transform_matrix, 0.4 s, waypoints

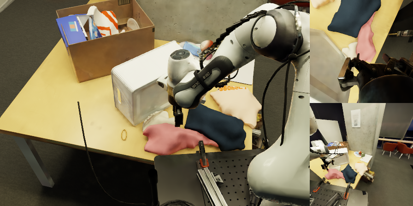R 504 225 180, -1 -1 -100, -100 -2 1, 88. Camera -291 347 1153, 67 -3 -74, -4 -100 0
matrix: 0.017 -1.000 -0.011 0.504 -1.000 -0.017 -0.013 0.225 0.013 0.011 -1.000 0.180; gripper: 0.088

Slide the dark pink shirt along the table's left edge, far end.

matrix: 0.040 -0.999 -0.005 0.505 -0.999 -0.040 -0.004 0.213 0.003 0.005 -1.000 0.164
